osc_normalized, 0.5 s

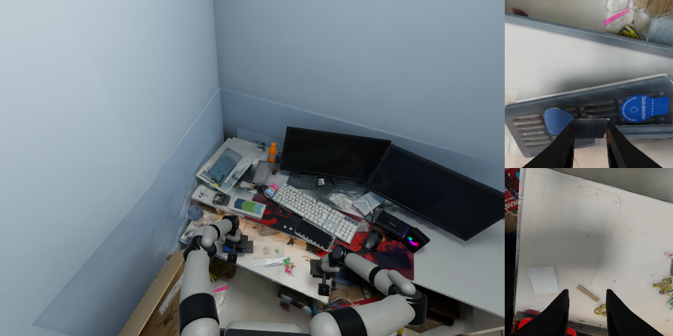R 326 -269 98, 0 -1 -100, 9 100 -1, 26. L 446 112 57, 0 1 -100, 13 99 1, 23. Camera -56 48 1259, 65 1 -76, 5 -100 3

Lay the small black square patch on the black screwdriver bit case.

[0.000, 0.000, 0.000, 0.000, 0.000, 0.000, 0.40, 0.042, 0.053, -0.083, -0.002, 0.002, 0.000, 0.59]
